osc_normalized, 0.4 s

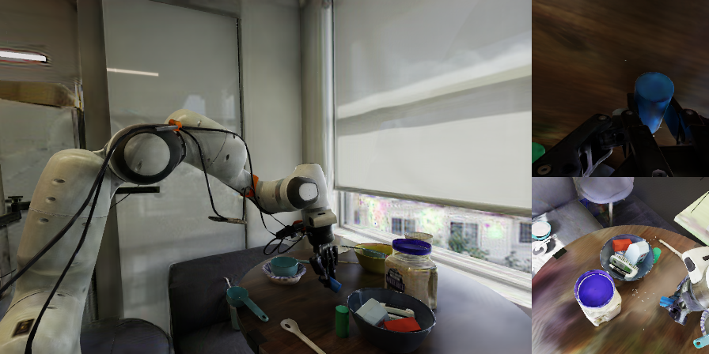R 642 30 42, 9 -18 -98, 91 40 1, 29. Camera 156 -548 397, 44 90 -6, 90 -44 -2

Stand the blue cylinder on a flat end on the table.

[-0.207, 0.032, 0.031, 0.405, 0.153, -0.144, 0.99]
